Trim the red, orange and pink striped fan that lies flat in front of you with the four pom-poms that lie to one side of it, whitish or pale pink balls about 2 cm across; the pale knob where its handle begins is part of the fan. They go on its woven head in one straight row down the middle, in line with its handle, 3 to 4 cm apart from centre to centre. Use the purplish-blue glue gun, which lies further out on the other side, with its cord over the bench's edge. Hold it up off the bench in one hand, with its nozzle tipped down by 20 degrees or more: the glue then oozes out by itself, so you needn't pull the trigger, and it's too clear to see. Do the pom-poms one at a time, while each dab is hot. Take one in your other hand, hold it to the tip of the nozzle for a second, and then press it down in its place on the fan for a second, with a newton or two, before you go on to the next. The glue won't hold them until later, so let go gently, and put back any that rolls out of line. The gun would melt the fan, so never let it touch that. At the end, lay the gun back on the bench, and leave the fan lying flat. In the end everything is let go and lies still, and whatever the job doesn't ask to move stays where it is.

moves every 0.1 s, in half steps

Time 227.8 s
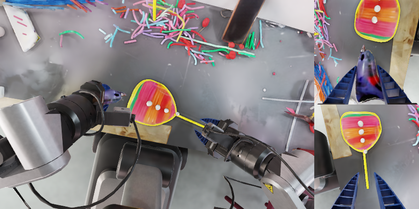C596 R552658221457587526551500586036e608573148 L474646247521596520485524404051e400580208

R570502474
R574504475500504498500
R574504475
R574502475502504498500
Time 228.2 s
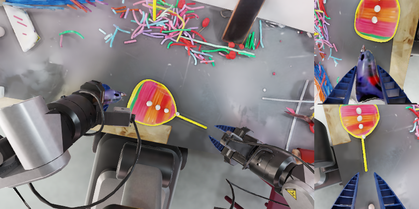C596 R566659215457586526552500585036e613563142 L474646247521596520485524404051e400580208

R574502475502506498500
R572504476
R572506476
R575508477500504498500
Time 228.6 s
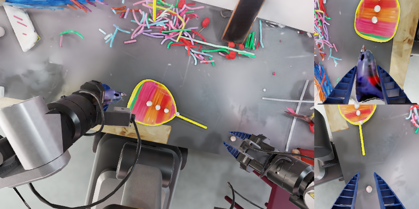C596 R579660209457586527554500584036e615556139 L474646247521596520485524404051e400580208

R569510478500506498500e496490482
R547506490e495498485
R533512493
R530516495
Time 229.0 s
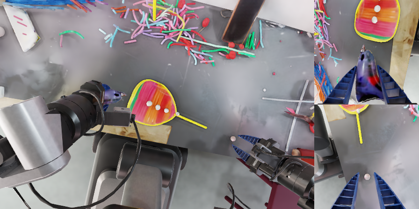C596 R588662205458587527555500584036e615556137 L474646247521596520485524404051e400580208

R529518493
R524514499502504500500
R521512501
R516508500
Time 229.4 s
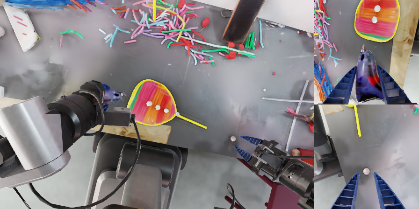C596 R592665204459587528556500583036e613557136 L474646247521596520485524404051e400580208

R513506501
R511506504
R511506504
R513504503
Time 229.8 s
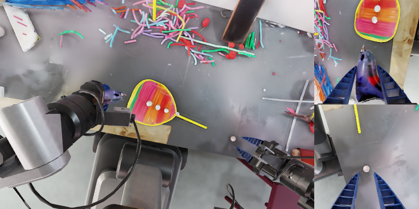C596 R594667203459587528556500583036e613559136 L474646247521596520485524404051e400580208

R513504503
R510502506
R504498509
R502496510
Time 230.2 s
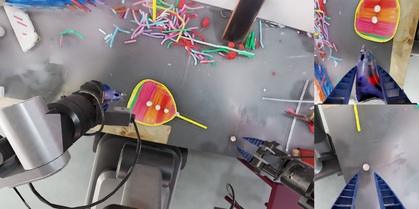C596 R595668202459587528556500583036e613559136 L474646247521596520485524404051e400580208

R504498507
R503498505
R503498503
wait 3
R491514504
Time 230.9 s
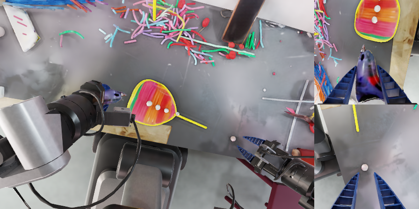C596 R595668203459587528556499583036e613560136 L474646247521596520485524404051e400580208

R479528509
R475530508
R479524507
R486516503
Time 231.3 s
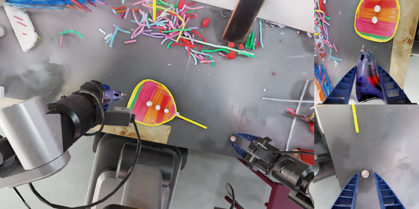C596 R591672205459587529556499583036e611564138 L474646247521596520485524404051e400580208

R490512500
R496508499498502500472
R498504498498502500472
R500502498500500500484
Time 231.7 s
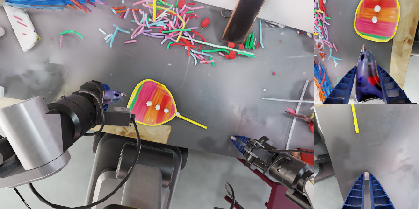C596 R590673205459587528557500582010e611565138 L474646247521596520485524404051e400580208

hold
hold
hold
R496482499
R494464501
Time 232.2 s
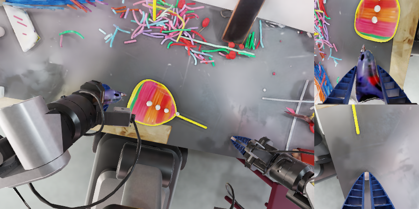C596 R590671205459587528557500582010e611563138 L474646247521596520485524404051e400580208

R493440506
R491428504
R492454502
R496486499
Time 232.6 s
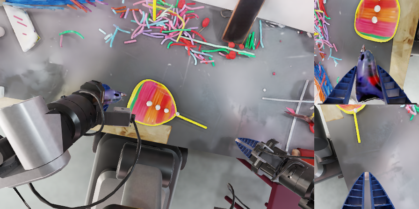C596 R589661206459587529557500582010e615555136 L474646247521596520485524404051e400580208

hold
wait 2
R478498511501498504500
R455498520504496509500
R437496529507492513500
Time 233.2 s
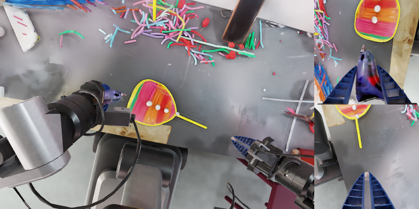C596 R583661208455585529555500583010e614557137 L474646247521596520485524404051e400580208

R431496530505492513500
R431494532507492513500
R431494532507492513500
R429494532505492513500
